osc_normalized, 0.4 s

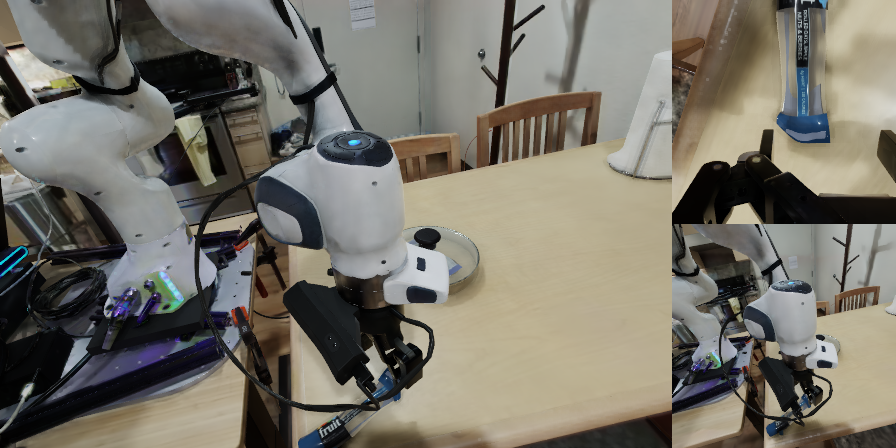R 353 -296 46, 0 1 -100, -38 92 1, 76. Camera 304 -588 494, 6 84 -54, 97 -17 -16

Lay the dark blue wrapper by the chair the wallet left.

[-0.214, -0.157, -0.004, 0.000, 0.000, 0.016, -0.71]
